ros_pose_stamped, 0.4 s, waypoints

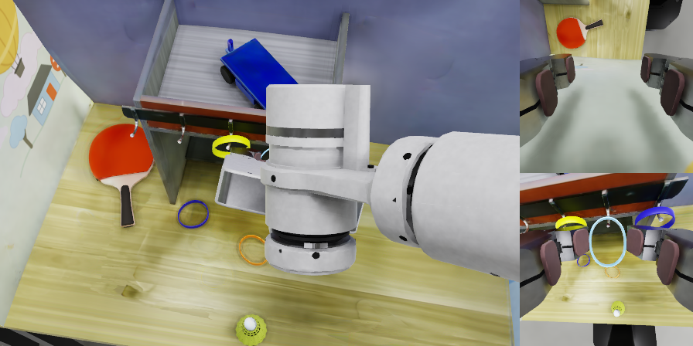R 453 -17 362, 58 11 -81, -5 -98 -17, 47. L 427 433 514, -1 -3 -100, -100 0 1, 102. Camera 61 -51 1092, 45 7 -89, 15 -99 0
right_pose: {position: {x: 0.4527, y: -0.0172, z: 0.3617}, orientation: {x: -0.950, y: 0.050, z: -0.301, w: 0.073}}
right_gripper: {position: 0.0466}
left_pose: {position: {x: 0.4269, y: 0.4331, z: 0.5141}, orientation: {x: 0.706, y: -0.708, z: 0.007, w: 0.011}}
left_gripper: {position: 0.1020}

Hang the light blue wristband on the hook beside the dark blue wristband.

right_pose: {position: {x: 0.4636, y: -0.0150, z: 0.3463}, orientation: {x: -0.950, y: 0.049, z: -0.298, w: 0.075}}
right_gripper: {position: 0.0455}
left_pose: {position: {x: 0.4269, y: 0.4331, z: 0.5143}, orientation: {x: 0.706, y: -0.708, z: 0.007, w: 0.011}}
